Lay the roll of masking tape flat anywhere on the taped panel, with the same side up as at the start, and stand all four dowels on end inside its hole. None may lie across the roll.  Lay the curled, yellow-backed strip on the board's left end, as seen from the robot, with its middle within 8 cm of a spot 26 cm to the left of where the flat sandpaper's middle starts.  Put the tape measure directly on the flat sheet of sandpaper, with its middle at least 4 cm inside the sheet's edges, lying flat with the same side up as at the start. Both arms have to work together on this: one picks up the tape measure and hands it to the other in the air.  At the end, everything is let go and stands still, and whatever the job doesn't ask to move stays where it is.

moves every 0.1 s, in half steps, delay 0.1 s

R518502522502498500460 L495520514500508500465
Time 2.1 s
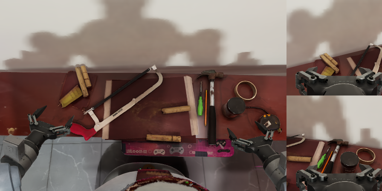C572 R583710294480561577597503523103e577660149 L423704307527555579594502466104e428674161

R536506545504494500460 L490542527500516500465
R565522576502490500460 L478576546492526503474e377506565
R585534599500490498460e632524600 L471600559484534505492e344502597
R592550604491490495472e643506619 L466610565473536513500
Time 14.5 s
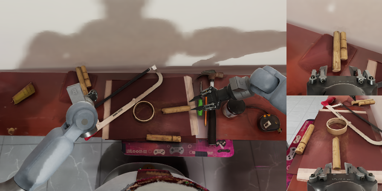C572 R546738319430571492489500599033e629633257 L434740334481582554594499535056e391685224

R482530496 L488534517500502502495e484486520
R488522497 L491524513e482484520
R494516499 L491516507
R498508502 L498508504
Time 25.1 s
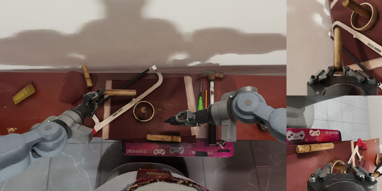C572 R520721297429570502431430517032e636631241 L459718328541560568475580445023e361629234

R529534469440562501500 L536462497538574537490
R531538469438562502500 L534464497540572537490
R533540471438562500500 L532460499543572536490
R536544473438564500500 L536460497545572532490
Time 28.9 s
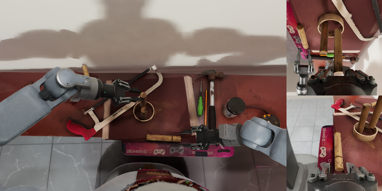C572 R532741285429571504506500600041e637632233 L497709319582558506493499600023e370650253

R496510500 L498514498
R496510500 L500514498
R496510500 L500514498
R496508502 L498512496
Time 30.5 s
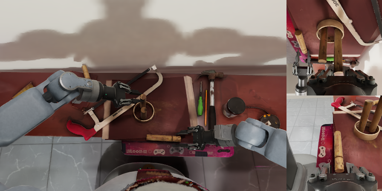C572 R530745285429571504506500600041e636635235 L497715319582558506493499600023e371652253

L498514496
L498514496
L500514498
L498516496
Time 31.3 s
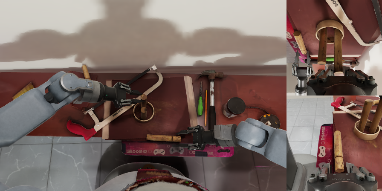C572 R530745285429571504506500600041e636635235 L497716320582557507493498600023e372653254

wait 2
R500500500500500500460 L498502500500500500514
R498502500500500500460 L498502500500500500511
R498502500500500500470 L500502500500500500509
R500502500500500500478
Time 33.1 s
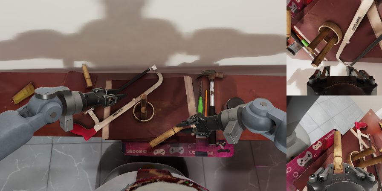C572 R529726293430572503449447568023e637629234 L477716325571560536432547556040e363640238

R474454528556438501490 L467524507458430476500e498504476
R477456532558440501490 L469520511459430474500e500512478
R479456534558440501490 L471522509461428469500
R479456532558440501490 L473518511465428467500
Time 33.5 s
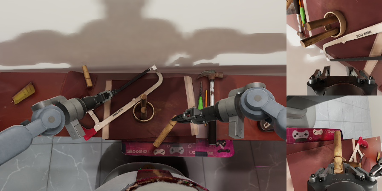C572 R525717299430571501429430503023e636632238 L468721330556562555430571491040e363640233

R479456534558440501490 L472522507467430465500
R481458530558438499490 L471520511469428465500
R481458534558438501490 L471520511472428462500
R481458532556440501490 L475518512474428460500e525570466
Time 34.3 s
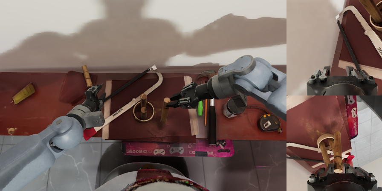C572 R517701312430571498477475406023e632626253 L455729337522566572526568431040e377665220

R450508521542454502490 L452532506486416453500e876712329
R435540514526472502490 L446532507485408447500e899636403
R448544499510486501490 L442540505493410442500e841564453
R478518498 L466532497496444460500e693516482
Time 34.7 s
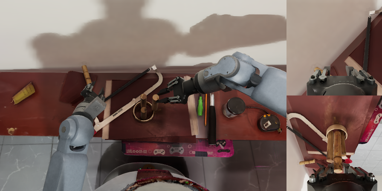C572 R507704315429571496506501400023e628627263 L448732341503565576575549455040e429698196

R496502502 L487520493497484488500
L494500499
hold
hold
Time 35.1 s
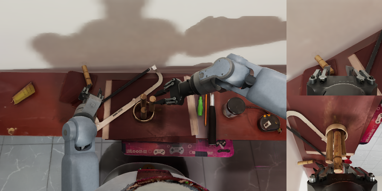C572 R505706315429571496507501400023e626628265 L445735340499567575586539467040e450700194

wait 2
R496502500 L496502502507488493500
R494504501502500500490 L490504505515476487500
R494506501 L488516501514468479500
R494506499 L484518501516464474500e486492479
R496504498 L484518503512460473500e488498495
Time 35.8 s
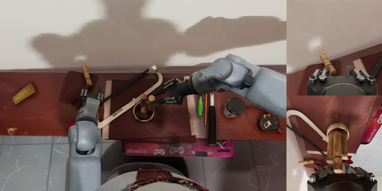C572 R504706316429571497507503400023e626628265 L443735341493560580593532484040e450699191

L482520502506460473500
L487514507504460474500
L487512509503458472500e495512529
L493508509504470478500e490510525
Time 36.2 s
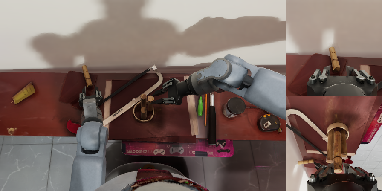C572 R504706315429571497507503400023e626628266 L439739342478558579598510519040e450699191

L491504507503480488500
L494502505501490494500
L502500504e494502505
Le490500501
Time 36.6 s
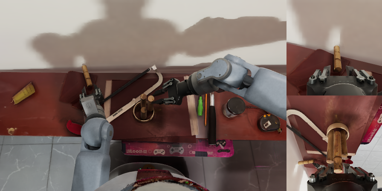C572 R504707315429571497507503400023e626628266 L437739342474559576595502532040e450700194

hold
hold
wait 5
L500498504e492502505
L501494508500498496500e475504512
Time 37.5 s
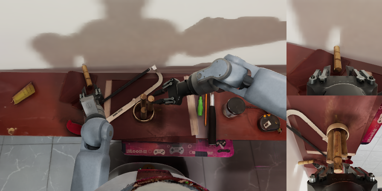C572 R504707315429571497507502400023e626628266 L437739342474559576595502532040e449700195

L501490512499498494500e452508522
L501488514497498494500e433508532
L501490512493498495500e421506541
L503496506490500497500e418500546
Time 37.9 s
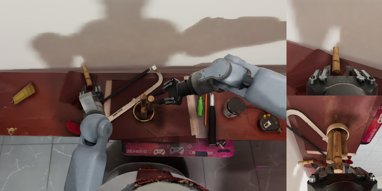C572 R504707315429571497507502400023e626628266 L438739344475562575594497534040e438701200

L500500498488502499500e420496546
L497504492486502499500e429492539
L493504491488502501500e445492533
L495500494492502503500e466494521
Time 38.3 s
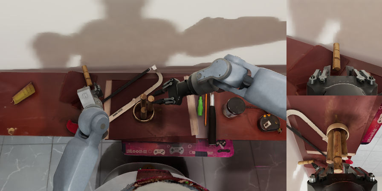C572 R504707315429571497507502400023e626628266 L438740343477569569594498534040e424701208

Le487498509
hold
hold
hold
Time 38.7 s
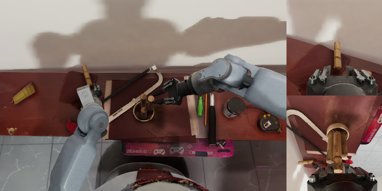C572 R504707315429571497507502400023e626628266 L437740343476571567594500533040e420700210

hold
Le473492511
Le446484523
Le436478530
Le437476534
Le431470538
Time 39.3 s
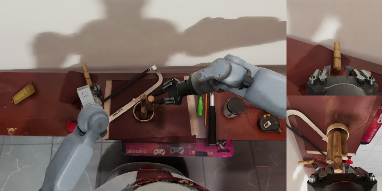C572 R504707315429571497507502400023e626628266 L437740343477570567594500533040e411697215

L498504498e426464543
L496504496e426460547
L493506495e426456549
L491506495e427452553
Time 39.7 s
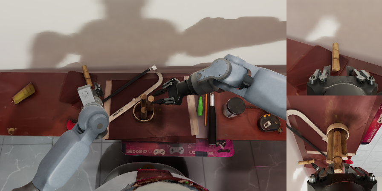C572 R504707315429571497507502400023e626628266 L438739344477570568595500533040e402693220

L491506495e431448557
L489506493e433446558
L489506493e437442558
L489504495e441440562
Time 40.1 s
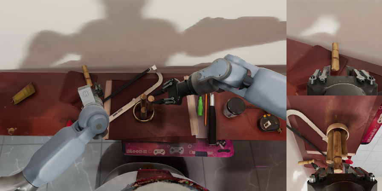C572 R504707315429571497507502400022e626628266 L439739344477570568595499532040e391686230

L489504495e446438563
L487504493e450436563
L485504493e454434564
L485504493e460432566
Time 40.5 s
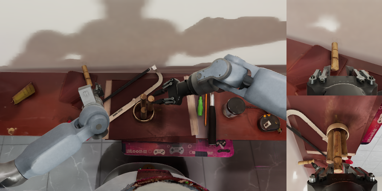C572 R504707315429571497507502400022e626628266 L439740344478570567595499532040e385678238

L486502495e464430568
L486504495e470430567
L486502495e474428567
L483504493e478428566
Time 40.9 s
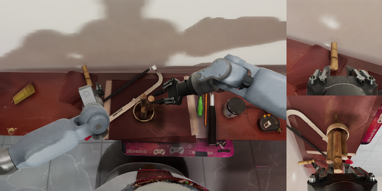C572 R504707315429571497507502400022e626628266 L439740343478570567595499532040e379668249

L482502496
L482500498
L488504495
L491504495
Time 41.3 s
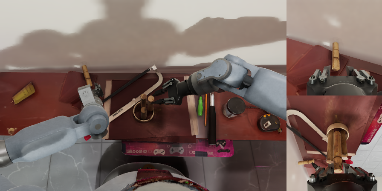C572 R504707315429571497507502400022e626628266 L438740343477570567595500532040e377662255

L494504497
L496502496
hold
hold
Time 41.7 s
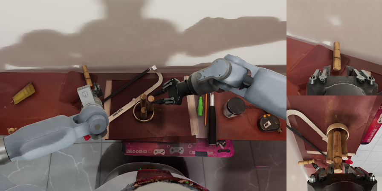C572 R504707315429571497507502400022e626628266 L437740343476570567594500533040e377660257

hold
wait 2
R498504498 L498504502
R496508498 L497508506
R496506498 L497506506
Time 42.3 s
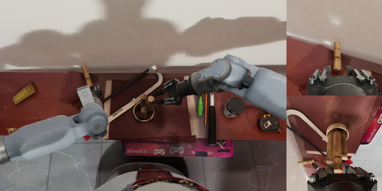C572 R504707315429571497507502400022e626628266 L437740343476571567594500533040e377660257

R496506500 L499506506
R496508500 L501508508
R498508500 L501506506
R498508500 L501506506
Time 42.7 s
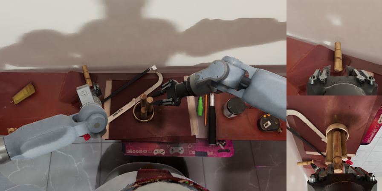C572 R503709315430571497507502400022e625629266 L436741344476571567594500533040e377660257

R498508500 L501508508
R500506500 L501506506
R500508502 L503506506
R500510502 L503508508
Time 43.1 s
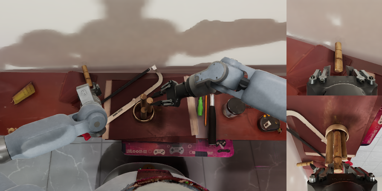C572 R503710315430571497507502400022e625630266 L436742345476570567594500534040e377660257

R500508500 L503506506
R500506502 L501506506
R498508502 L501508508
R498508500 L501506508
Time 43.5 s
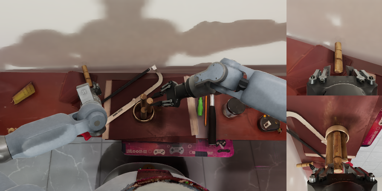C572 R503712315430571497507502400022e625630267 L435744346476570567594500533040e377661258

R500508500 L501506508
R500510502 L503508508500498500500
R500508502 L503506506
R500508500 L503506508
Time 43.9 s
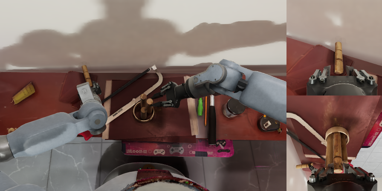C572 R503713315430571497507502400022e625631267 L435745347476571567594501534040e378661258

R498508502 L499506510
R498506500 L501504508
R500506502 L501506506
R500510502 L501508508
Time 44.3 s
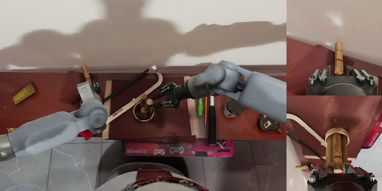C572 R503715315430571497507502400022e624631267 L434746348475571566594501535040e379662259

R500508502 L501506506
R500506500 L502502504
R500506502 L504502502
R500508500 L504500502
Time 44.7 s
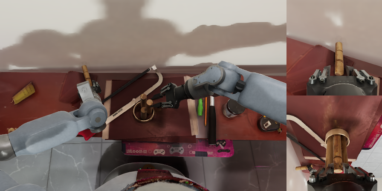C572 R503716315430571497507502400022e624632267 L434747349475570566594501535040e379662259

R498508500 L504500502
R498508500 L504500502
R500500500 L500500500
R500500500 L500500500
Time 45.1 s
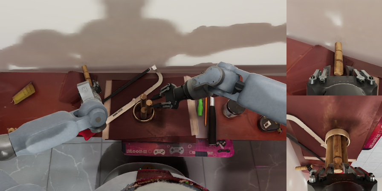C572 R502717315429571497507503400022e624632268 L434747349475571567594500534040e379662259

hold
hold
R500500500500500500514 L498502500500500500460
R500500500500500500511 L498502500500500500460
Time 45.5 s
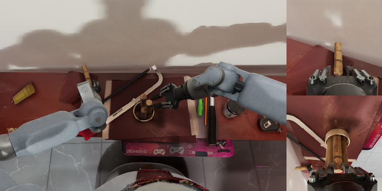C572 R502717315429571497507502400023e624632268 L435747349476570567594500534035e379662259

R500500500500500500509 L498502500500500500470
L498502500500500500478
L498502500500500500478
L498502500500500500478
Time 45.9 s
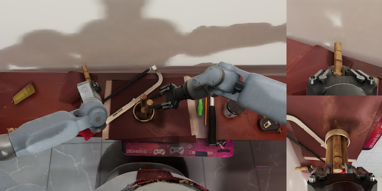C572 R503717315429571497507502400032e624632267 L435747350476570567594500534022e379662259

R518482500500500500540 L503474490500502502490
R538462501500502500540 L506448479
R570444500486528501540 L526434476500536518490
R588436494470552501540 L540434474497566536490
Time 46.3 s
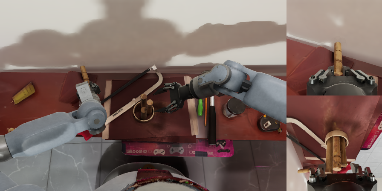C572 R508713315429571498502500400068e627630262 L435741347476570568596504529022e377659258

R589450488462566501529 L539456468498576544490
R579458485460572506516 L544466476502578542490
R578472477459572508500 L534476473502578546490
R578478479459572510500 L534474475506576546490
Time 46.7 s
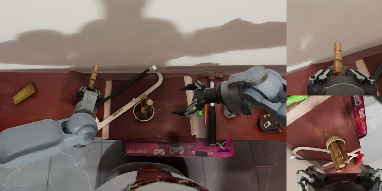C572 R526703313430570513456471415103e636623240 L442732342494565576590536476022e370647254

R579484481459574512500 L534476475508576545490
R581488481461574512500 L532476475510576547490
R580494479461572516500 L528476477514574547490
R578496479462572520500 L532476477516574547490
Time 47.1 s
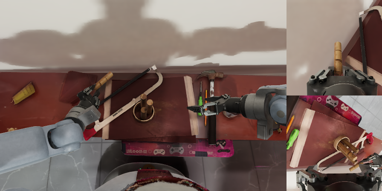C572 R543700310435570529425446462103e639617218 L449727337517561577547564439022e365636248

R581506483462574520500 L530476477518572547490
R581508483464574521500 L530474477520572544490
R581514481464574525500e480444438 L530474477524572542490
R583518480466576527500e480438452 L530474479526574542490
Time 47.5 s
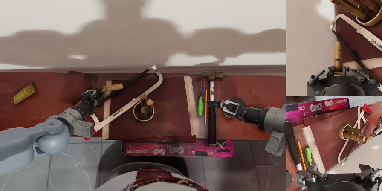C572 R560701307443570543431431521103e636610201 L456723332538559571486579441022e362627243

R584526478466574527500 L528478479528574542490
R584528478469574529500 L527476484532572539490
R587534480471574531500 L526478480532572537490
R589538480471574533500 L526474482534574537490
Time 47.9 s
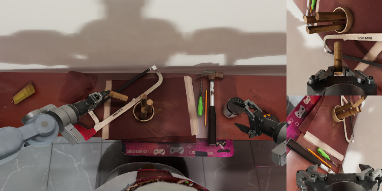C572 R574704304453570554466429562103e633601193 L462719327554560559443578474022e361623238

R589542482473576535500 L525472486537574535490
R591544484477576534500e494474505 L527472485539574531490
R591550482479576536500e499478516 L529476483539574529490
R592556477479574538500 L533474483541574528490
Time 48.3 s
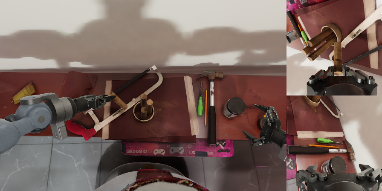C572 R591712301466570563524442578103e631597190 L468715322567562541426559531022e360622237

R588560478484574540500 L533474483540574524490
R589560482486574539500 L532472481540576522490
R587566480488574539500 L537482483542576520490
R589566484492574539500 L545488484542576518490
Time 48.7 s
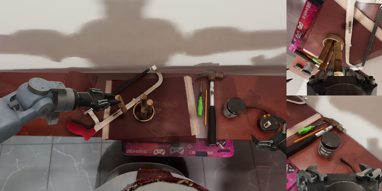C572 R610725297483571569582471550103e633598195 L475710316572567518455525586022e362623245

R579564483493566537500e518524543 L561518488533560513490
R573558485495558533500e516524545 L574540497525544508490
R553544487496540520500 L556544493510524503490
R533528491499524510500 L534532499502508500490
